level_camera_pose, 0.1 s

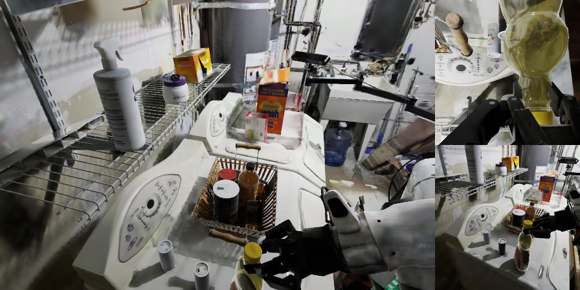R 69 431 248, -81 55 18, -22 0 -98, 30. Camera 650, 0 54 84, 100 0 0
R517608312419555518478500402030

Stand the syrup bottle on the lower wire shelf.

R517607312419556518478500402000
